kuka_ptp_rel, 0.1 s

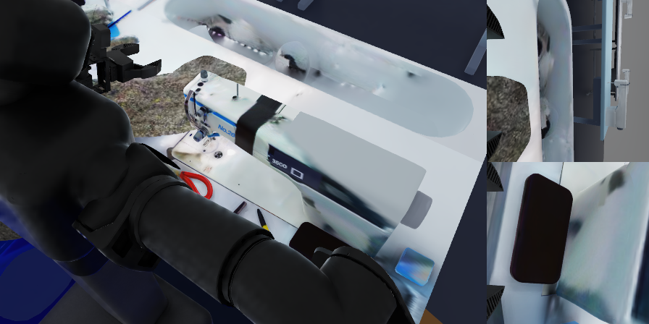R joints 158 -67 -73 -120 -65 -41 -11, 197 -480 33, 71 10 -70, 17 -98 4, 94. L joints 19 9 3 -136 10 39 -5, 478 221 116, 95 -15 -27, -15 -99 3, 94. Camera -146 -502 908, 47 31 -82, 55 -83 0

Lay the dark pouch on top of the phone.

R: PTP_REL {A1 0.27, A2 0.12, A3 -2.24, A4 4.13, A5 -2.60, A6 2.55, A7 5.95}
